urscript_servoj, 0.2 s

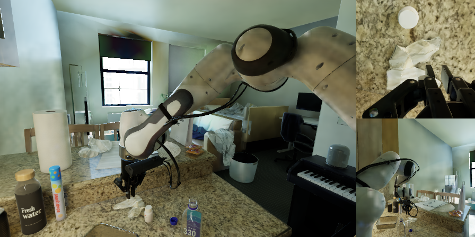R joints 8 47 22 -93 -24 141 25, 624 316 102, 4 3 -100, -30 95 1, 18. Camera -4 465 539, 85 -49 -19, -49 -87 3
servoj([0.1324, 0.8279, 0.3840, -1.6267, -0.4239, 2.4538, 0.4279])
rq_move(203)

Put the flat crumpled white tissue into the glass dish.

servoj([0.0892, 0.9252, 0.3927, -1.4904, -0.3916, 2.4270, 0.3384])
rq_move(189)
